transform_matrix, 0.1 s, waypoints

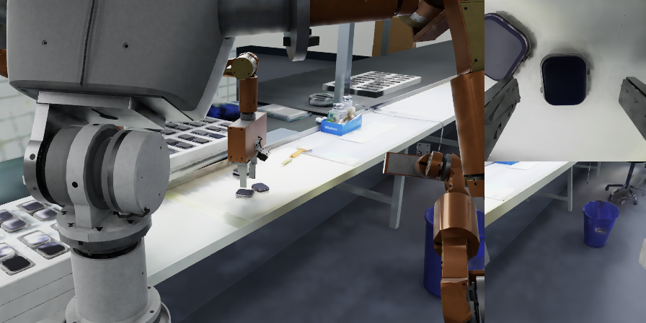R 420 -459 100, 93 -1 -37, -2 -100 -4, 84. L 388 -64 50, 0 -1 -100, -99 10 0, 55. Camera -713 -335 500, 91 24 -34, 25 -97 0
right matrix: 0.366 -0.022 0.930 0.420 -0.041 -0.999 -0.008 -0.459 0.930 -0.036 -0.366 0.100; gripper: 0.084
left matrix: -0.102 -0.995 -0.004 0.388 -0.995 0.102 -0.005 -0.064 0.005 0.003 -1.000 0.050; gripper: 0.055

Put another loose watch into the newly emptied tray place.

right matrix: 0.366 -0.022 0.930 0.420 -0.041 -0.999 -0.007 -0.459 0.930 -0.035 -0.366 0.100
left matrix: -0.096 -0.995 0.008 0.388 -0.995 0.096 -0.004 -0.063 0.003 -0.008 -1.000 0.042; gripper: 0.054
